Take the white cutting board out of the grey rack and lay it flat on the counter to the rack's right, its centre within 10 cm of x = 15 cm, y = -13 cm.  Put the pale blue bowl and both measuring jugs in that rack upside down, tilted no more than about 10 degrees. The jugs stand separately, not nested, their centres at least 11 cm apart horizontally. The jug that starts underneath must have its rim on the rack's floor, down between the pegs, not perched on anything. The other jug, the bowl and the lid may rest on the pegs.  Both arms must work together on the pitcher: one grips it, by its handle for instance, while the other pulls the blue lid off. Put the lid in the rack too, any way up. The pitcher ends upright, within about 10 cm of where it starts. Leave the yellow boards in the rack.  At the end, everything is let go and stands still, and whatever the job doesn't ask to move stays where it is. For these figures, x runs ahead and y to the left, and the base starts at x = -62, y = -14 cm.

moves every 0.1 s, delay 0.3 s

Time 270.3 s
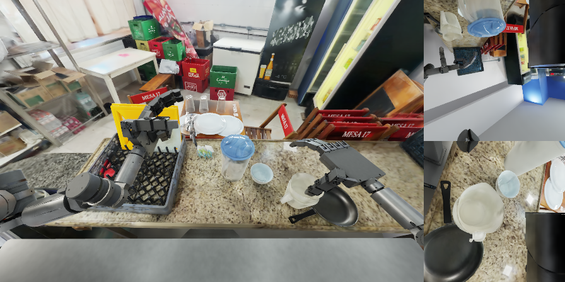C547 R604633324484599502450494413162e670577226 L472581350599489492513549586168e376603280 E500547

R508510496497503499500e501498501
R503504499e500500500
hold
hold
hold
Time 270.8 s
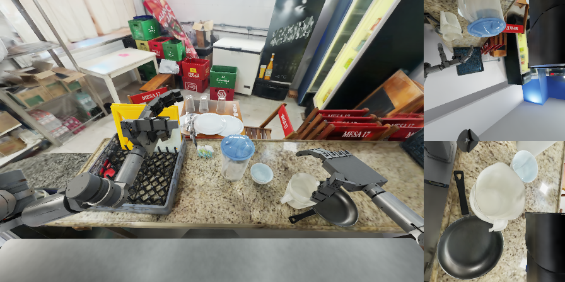C547 R612642321488599492442487419162e670574227 L472581350599489492513549586168e376603280 E500547

hold
R504512500e498508500
R509538500500503500500e494525500
R508556498500503500500e489537502
R502546496e490530502
R500519497e495513501
R500504500
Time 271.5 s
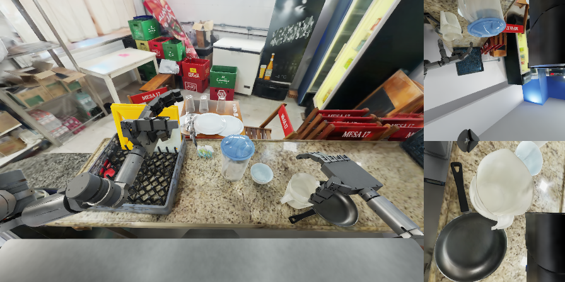C547 R615653321488599493440487421162e669579228 L472581350599489492513549586168e376603280 E500547

hold
hold
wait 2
R500500500499501500479
R500500501499501500479
R500500501500500500466
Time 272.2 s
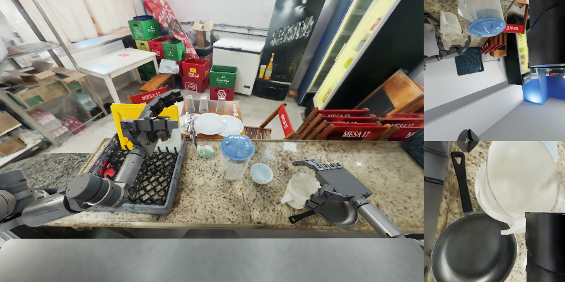C547 R615661320488599492440487421162e667585228 L472581350599489492513549586168e376603280 E500547

R500501500500500499472
R500501500500500500475
R500500500499500500481
R501500501500500499490
R500501501500500500495
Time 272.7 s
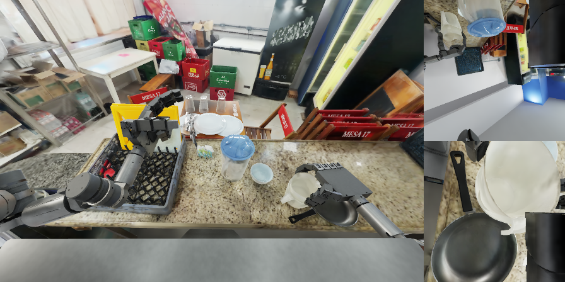C547 R615661321488599492440486421113e667585228 L472581350599489492513549586168e376603280 E500547

R499501500500500500495
R500500500500500500495
R501499500500500500505
R500497500
R500491500
R500485500
R500477500
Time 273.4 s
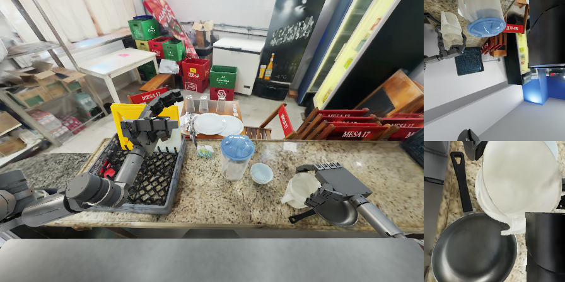C547 R615661321488599492440486421104e667585228 L472581350599489492513549586168e376603280 E500547

R499471500
R493469501500500503500
R488469503499500505500
R479470506500500508500
R470471508501499512500
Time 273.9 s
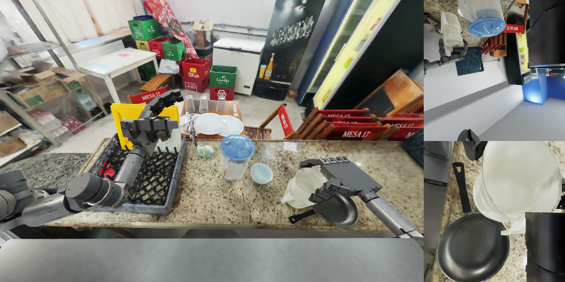C547 R614649321487599492440486421104e669579227 L472581350599489492513549586168e376603280 E500547

R463472509500499515500
R459473511500499517500
R456473512500499518500
R456472512500500517500
R456472511501499517500
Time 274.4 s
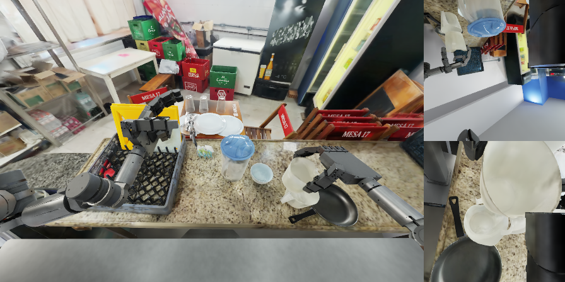C547 R602634324470595491444475421104e669578227 L472581350599489492513549586168e375603280 E500547

R457473510501499518500
R459474511500499518500
R460475510500499518500
R462476510501499518500
R462477509501499517500
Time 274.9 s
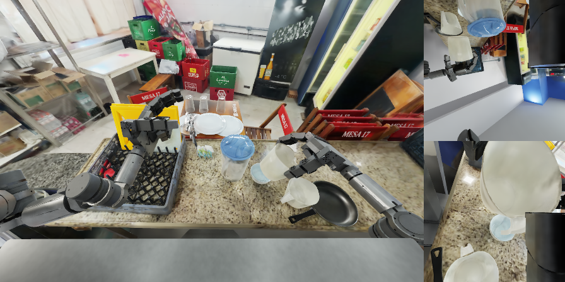C547 R576618331438578491457457420104e661597235 L472581350599489492513549586168e375603280 E500547

R463478509500499517500
R463477509500499518500
R464478509500499518500
R463478509500499518500
R463478509500499517500
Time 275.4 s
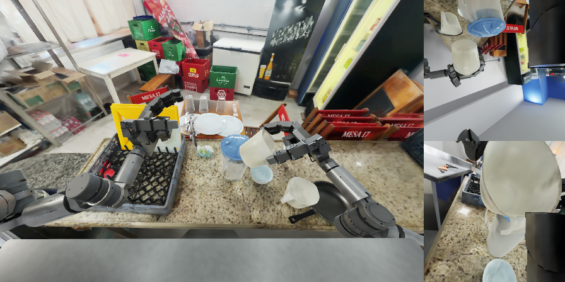C547 R556605336416553490475446420104e647611244 L472581350599489492513549586168e375603280 E500547

R463477508501499517500
R464477509501499518500
R464479509500499517500
R463479509500499517500
R463477509500499517500
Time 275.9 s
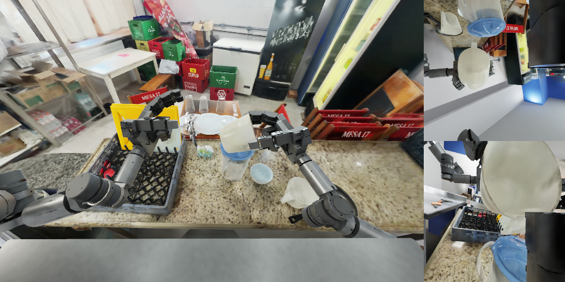C547 R536593341403521489496441419104e628620252 L472581350599489492513549586168e375603280 E500547

R463478509500499517500
R463477508500499518500
R478488504500499509500
R494497500
hold
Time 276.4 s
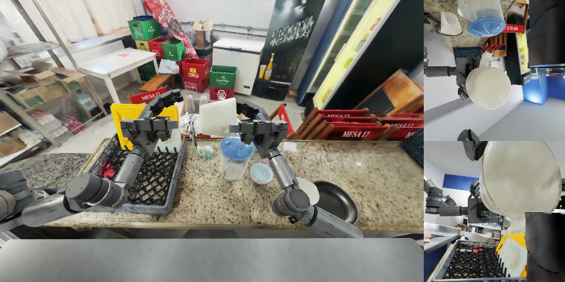C547 R517581346402487487518443420104e608622260 L472581350599489492513549586168e375603280 E500547

hold
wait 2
L504496500500500501486
L508492500500500501486
L509490499500500500488
L509490498500500501492
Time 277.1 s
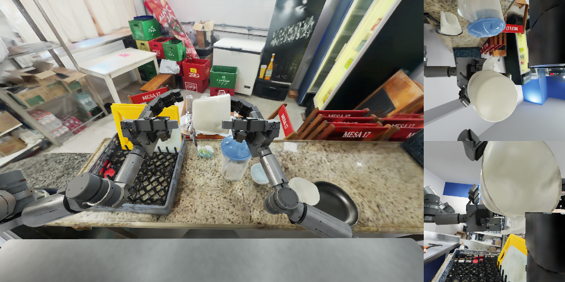C547 R513579346402483486521444420104e603621262 L472581350599490492512550586164e376603281 E500547

L510492499500500501492
L511493500500500500493
L512496499
L512498499
L513500500
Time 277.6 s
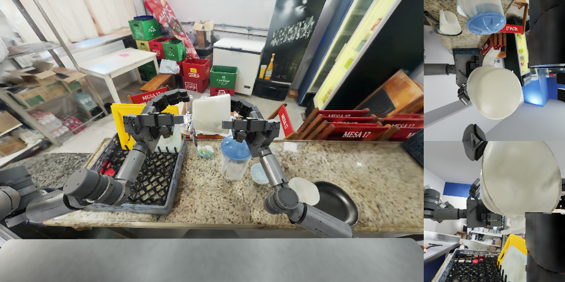C547 R513579346402483486521444420104e603621262 L477577350599492492511550586143e380602283 E500547

L514500500e512499505
L513500500e512499504
L513500499
L511501500
L509501500
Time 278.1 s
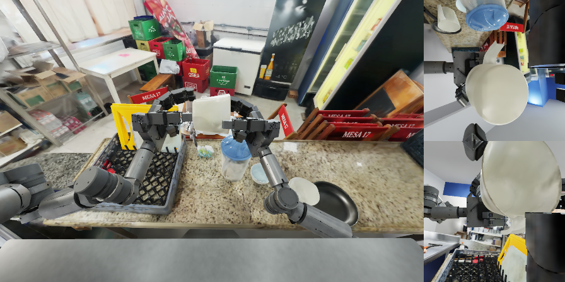C547 R513579346402483486521444420104e603621262 L483576350599491493510550586142e386602285 E500547

L505501500500500500477
L503501499500500500477
L501501500500500500469
L500500500500501500474
L500500500500500500494
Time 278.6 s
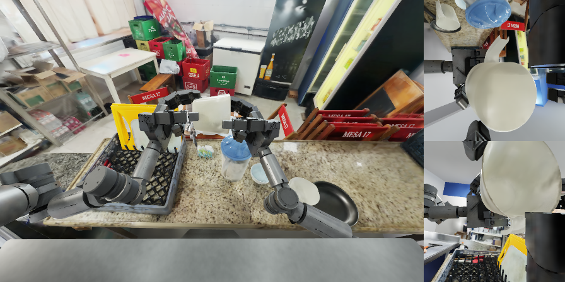C547 R513579346402483486521444420104e603621262 L487575350599491493510550586125e391603286 E500547

hold
hold
hold
L500501500500500500480
L500501500500500500480
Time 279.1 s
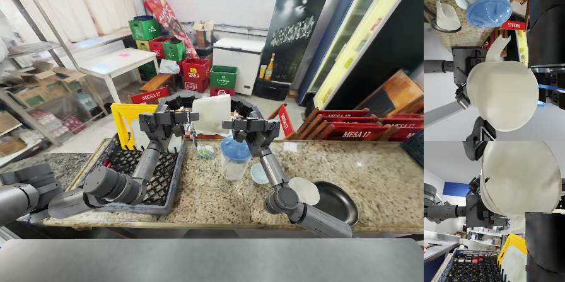C547 R513579346402483486521444420104e603621262 L488575350599491493511550586093e391603286 E500547

L500500500500500500492
hold
hold
hold
R500501500500500500514
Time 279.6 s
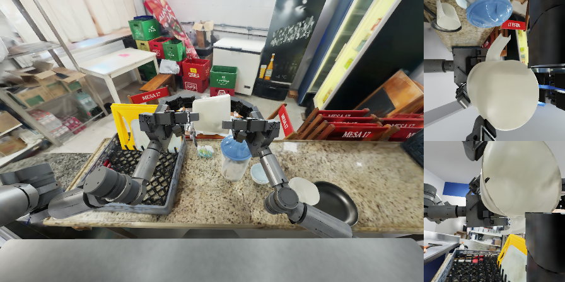C547 R513579346402483486521444420104e603621262 L488575350599491492511549586079e391603286 E500547

hold
R500501500500500500494
R500501500500500499488
R500501500500500499494
hold
hold
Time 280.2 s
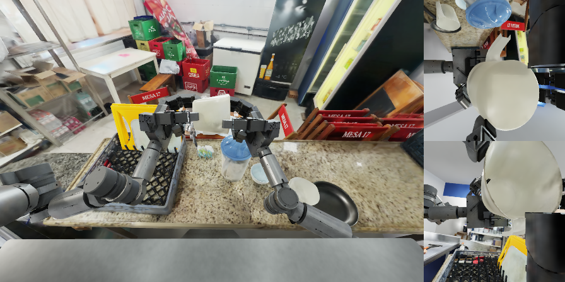C547 R513579346403483486522444420111e603621262 L488575350599491493510550586079e391603286 E500547

hold
R500500500500500500530
R500500500500500500530
R500501500500500500509
hold
hold
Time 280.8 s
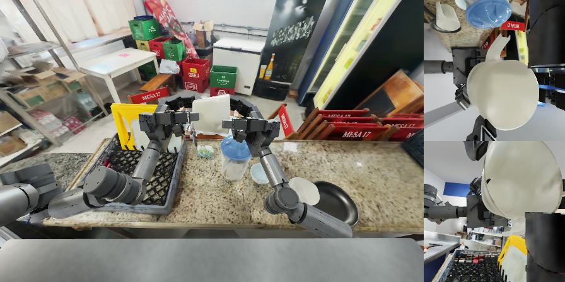C547 R513579346402483486521444420131e603621262 L488575350599491493510550586079e391603286 E500547

hold
R501499500500500500527 L499500500
R503498500500500500527 L498499500
R508494500500500499508 L493495500
R512491499 L488491500
R518486496500501496500 L483486500
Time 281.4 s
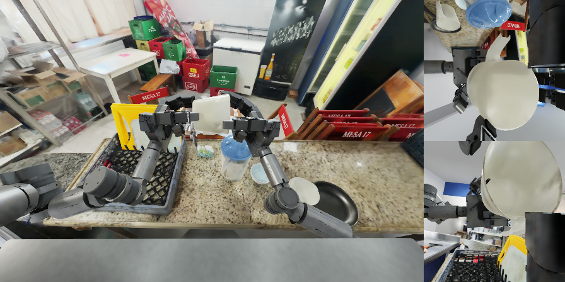C547 R513578346402483486521444420158e603622261 L488575350599491493511550586079e390603286 E500547

R523484494500501492500 L479482500
R527480492500500490500 L477480501
R528478490500499488500 L476479501
R529477489501499487500 L475479500
R529477489501500486500 L475479500e473474505
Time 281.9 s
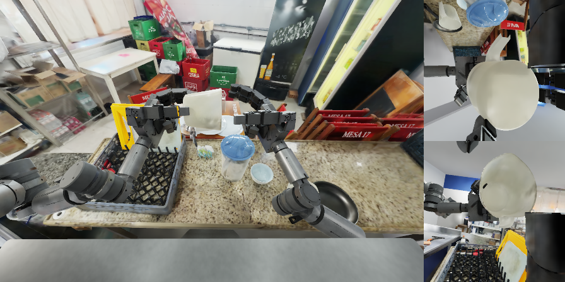C547 R522572344401494487514442420162e608622261 L480569349599492492511550586079e383598287 E500547

R516486493500500493500 L486487500e484482504
R503494497 L497496500
hold
hold
hold
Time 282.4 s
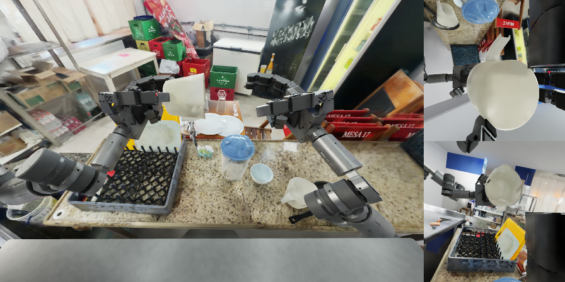C547 R535562340402513487503441420162e617618268 L469559350599491494510549586079e372589289 E500547

L499502502500500501500e499500500
L499505508500497504500e502501500
L497509517501494507500e507504501
L496514525500492509500e509505501
L494519531499489512500e513506503
L491524535499487514500e515507503
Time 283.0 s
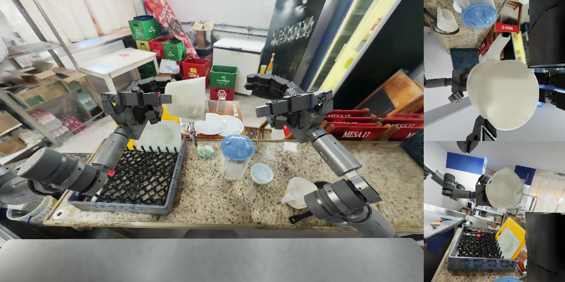C547 R535562340402513487503440420162e617618268 L469562352600497496505550587079e373589289 E500547

L487529538497485516500e517508502
L484535539495484519500e519509502
L480540539493484520500e520509501
L476545536491484521500e520508500
L473549531489485522500e521508500
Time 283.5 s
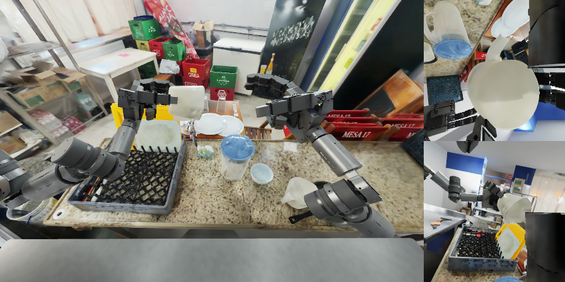C547 R535562340402513487503440420162e617618268 L464575371595525520470549582079e380593291 E500547

L470553524487485522500e522508499
L468555517485485522500e523508498
L469555509483487522500e522507498
L469554501482489521500e520506497
L471550495482491520500e519505497
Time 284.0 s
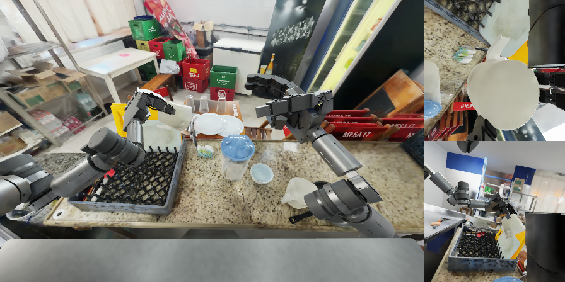C547 R535562340402513487503440420162e617618268 L448601388565567535428540557079e392597291 E500547

L473545490483492518500e518504497
L477540486484493515500e516504497
L481534485486495513500e514503497
L485526486488496511500e511502497
L489518489491497508500e509501498
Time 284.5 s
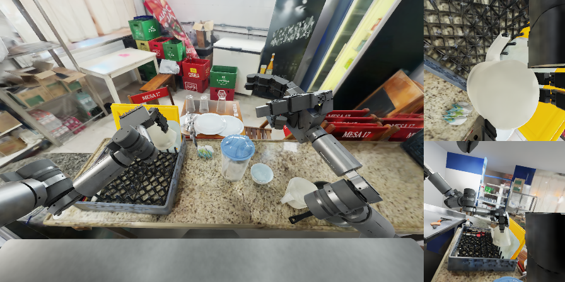C547 R535562340402513487503440420162e617618268 L431628387527595516407522530079e402599289 E500547

L495510494495499504500e504501499
L499504498e501501499
hold
hold
hold
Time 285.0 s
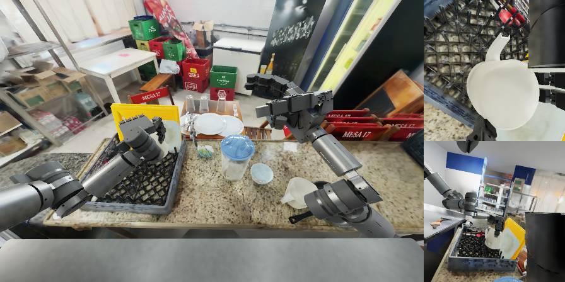C547 R535562340402513487503440420162e617618268 L425639381512599501403511522079e407600288 E500547

hold
L500505500500498500500
L500510501499496500500
L501512501499496500500
L501511501499496500500
L501512500499496500500
L501511500499496500500
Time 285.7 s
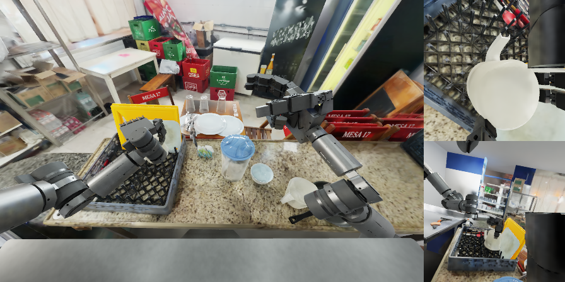C547 R535562340402513487503440420162e617618268 L424642381511599500402511517079e411599288 E500547

L500512500498497500500
L501512501499498500500
L500513500
L501513499
L500514500
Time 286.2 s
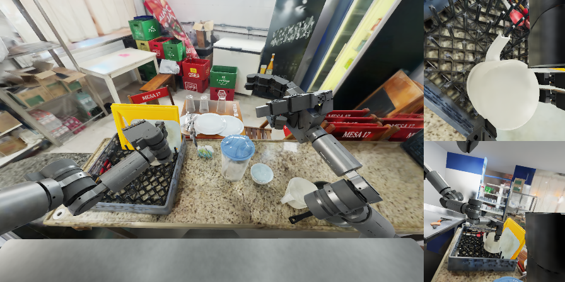C547 R535562340402513487503440420162e617618268 L424648382511599499401512511079e418596288 E500547

L500514500e521484500
L500514499e515497500
L501512500e508513498
L501516499
L500516499
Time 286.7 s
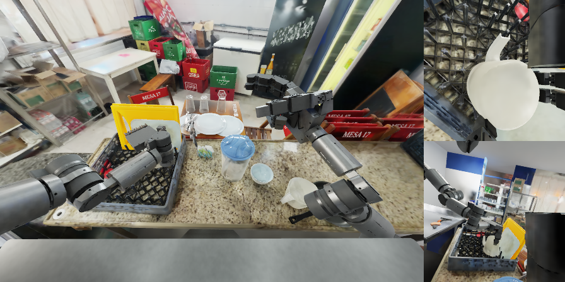C547 R535562340402514487503440420162e616618268 L424655382511599500401511510079e426591289 E500547

L500515500
R500498500e491507519 L500514499e503517500
R499498499 L500514500
R500497500e492504519 L500512500
R499497499 L500510500
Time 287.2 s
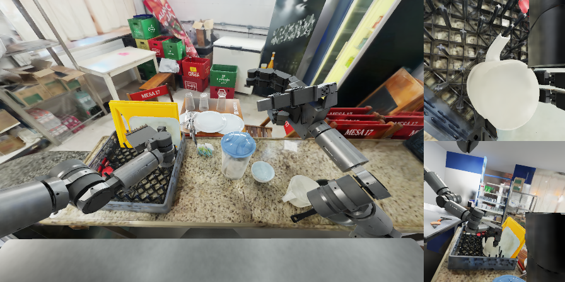C547 R533555338402514488502440420162e613613269 L423653381512599499401512511079e427587286 E500547

R499496500e495500511 L500507499
R500496499 L501506500
R500497500 L500505500
R500498500e496501510 L500503500500499500540e503507499
L500502500500499500540
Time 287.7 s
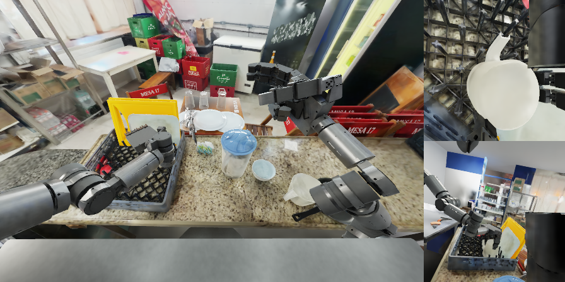C547 R532551339402514487502440420162e610611275 L422654382511599499401511510079e427588287 E500547

L500499500500499500512
L501495500
L501487500
L500480501e479533491
R500498501e496500509 L499467500e474542490
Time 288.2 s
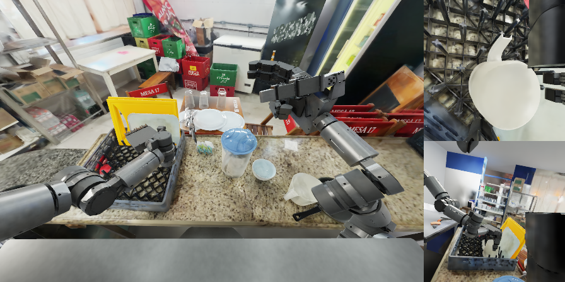C547 R533551338402514486503440420162e611611275 L423655380511599500401511509117e429589285 E500547

L502461500e480527496
R500502500 L501456501501501499524
L500451501501500500524
L500472501501500500507
L501494501
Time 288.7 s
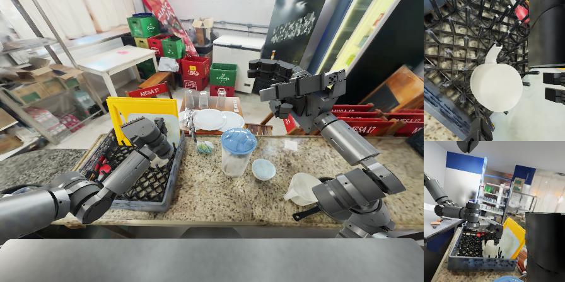C547 R533550338402514486503440420162e611611276 L424639379512599499401512509125e423598282 E500547

hold
hold
hold
L500499502501500499500e500500501
L502495506504500498500e497501501
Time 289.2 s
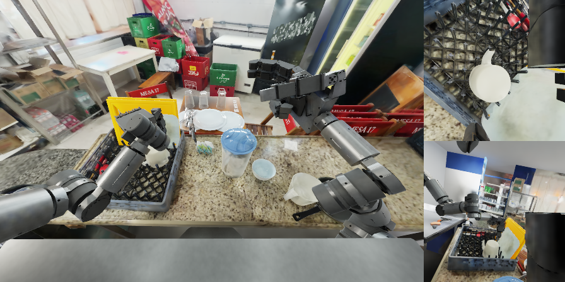C547 R533550338402514486503440420162e611611276 L424628380512599500401512509141e421597283 E500547

L504490510508501496500e494502501
L506484514511502494500e490505501
L508479517514503492500e488505501
L511474518517504490500e485506501
L515469517519506488500e482506501
L519466514520508487500e480507501
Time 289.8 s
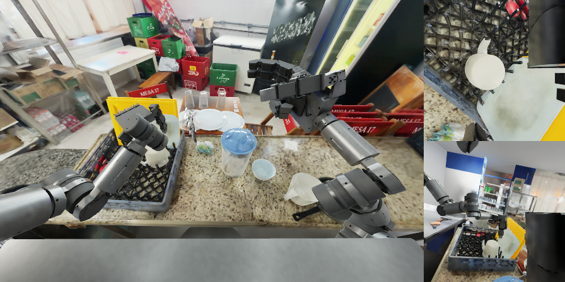C547 R533550338402514486503440420162e611611276 L426623385520597513403518513141e418598284 E500547

L522463510520509486500e479506501
L525461504520511485500e478505501
L529461497519513484500e476505500
L531463489518515483500e475505499
L532465482516516483500e474504498
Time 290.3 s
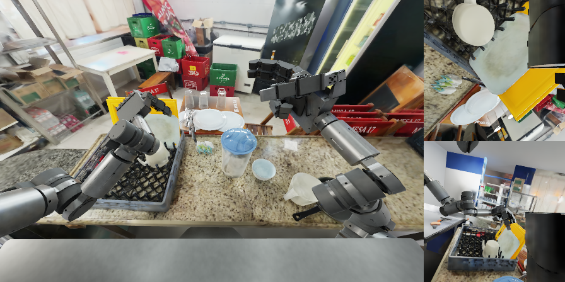C547 R533550338402514486503440420162e611611276 L437603393548577543413534537141e408601284 E500547

L532470475513517483500e475503498
L532473469511518482500e474502497
L529477464509518482500e475501497
L526482461507519483500e475501496
L522487460504518485500e476500495
